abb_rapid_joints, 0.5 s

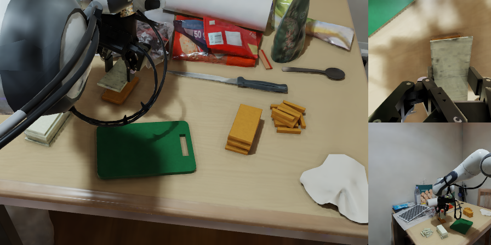R joints -1 54 -5 -72 5 125 16, 747 -60 59, 0 0 -100, 39 92 0, 49. Camera 22 -199 743, 66 -1 -75, 7 -99 8
MoveAbsJ [-1.1,53.7,-4.8,-72.4,5.2,125.4,16.4], vmax, fine, tool0;
g_MoveTo 49.4;

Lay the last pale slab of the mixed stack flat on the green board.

MoveAbsJ [-1.6,47.6,-5.5,-83.8,5.6,130.7,13.8], vmax, fine, tool0;
g_MoveTo 34.4;
